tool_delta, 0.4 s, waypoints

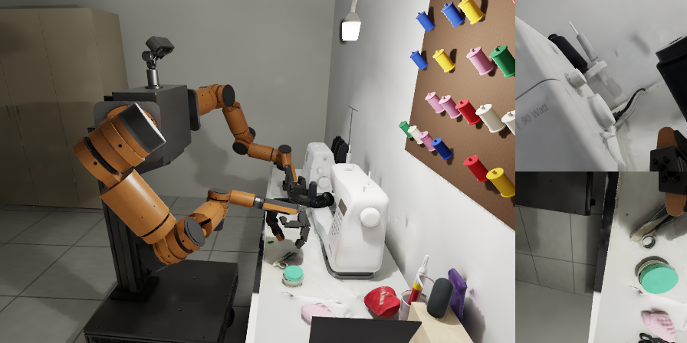R 114 628 977, -7 96 -26, -78 11 61, 52, tips -96 -74 149, -104 -126 153, -81 -145 152, -37 -90 42, -19 -109 35. L 284 662 1450, 96 27 9, 13 -12 -98, 69, tips -97 70 153, -116 141 154, -92 160 152, -37 91 42, -19 109 34. Camera 715, 0 34 94, 100 0 0

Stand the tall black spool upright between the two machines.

R500500500500500500499t499500500m500500500r500500499l500500500 L500503500500500500465t500505496i511485495m522468493r500500500l500500500
